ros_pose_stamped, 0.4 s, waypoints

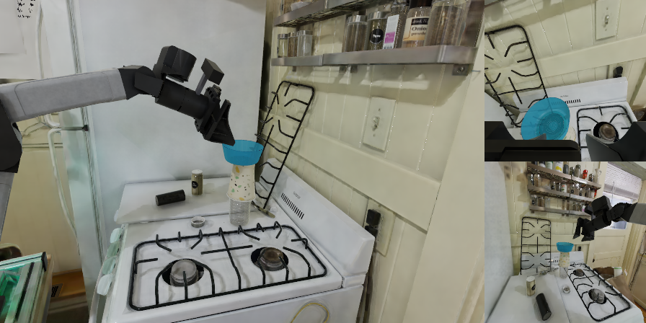R 537 55 320, 92 -7 -37, -18 -95 -25, 62. Camera 232 -559 482, 47 82 -32, 87 -48 5
pose: {position: {x: 0.5369, y: 0.0551, z: 0.3196}, orientation: {x: -0.816, y: 0.146, z: -0.556, w: 0.054}}
gripper: {position: 0.0618}

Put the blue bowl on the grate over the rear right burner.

pose: {position: {x: 0.5384, y: 0.0555, z: 0.3126}, orientation: {x: -0.825, y: 0.143, z: -0.545, w: 0.051}}
gripper: {position: 0.0620}
